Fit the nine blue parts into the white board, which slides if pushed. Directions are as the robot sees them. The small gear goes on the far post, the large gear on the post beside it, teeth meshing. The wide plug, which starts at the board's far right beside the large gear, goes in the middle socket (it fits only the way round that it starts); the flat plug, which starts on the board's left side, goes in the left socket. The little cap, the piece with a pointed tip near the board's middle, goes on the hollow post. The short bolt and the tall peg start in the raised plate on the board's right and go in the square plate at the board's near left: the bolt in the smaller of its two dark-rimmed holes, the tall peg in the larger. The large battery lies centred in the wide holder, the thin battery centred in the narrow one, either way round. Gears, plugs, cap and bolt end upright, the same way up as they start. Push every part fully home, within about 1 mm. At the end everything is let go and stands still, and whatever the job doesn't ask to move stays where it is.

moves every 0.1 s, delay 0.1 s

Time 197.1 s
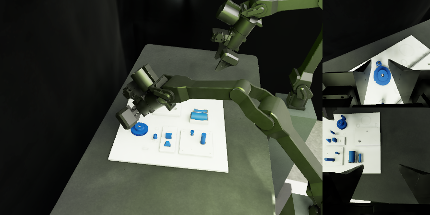C540 R552632472458591505512500599086 L474650423444572541560501580046

L535469472495500494517
L527482478496500496526
L517491487498500497513
L511496491499500498508
L511496491
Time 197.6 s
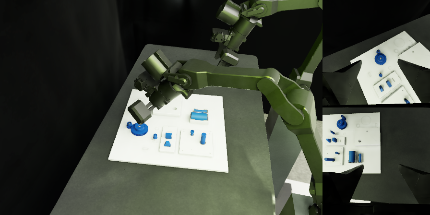C540 R552632472458591505512500599086 L486639413449578537560501580086

L511495490499500499500
L510495491498500498500
L509496492
L508495493
L506497494
